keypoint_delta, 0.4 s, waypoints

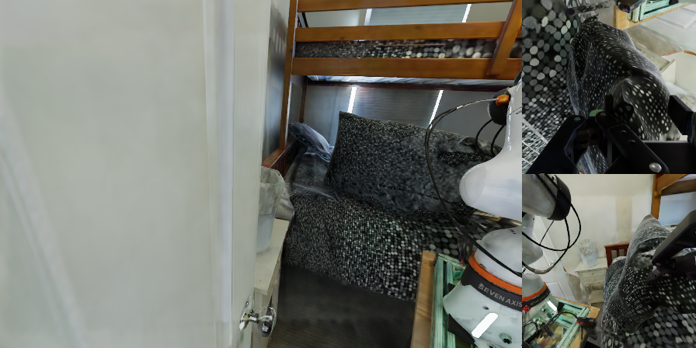R 925 190 787, -66 73 -17, -51 -60 -61, 60. Camera 506, 1 35 94, 100 -4 0

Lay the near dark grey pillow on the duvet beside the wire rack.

R477384480536508553516539533
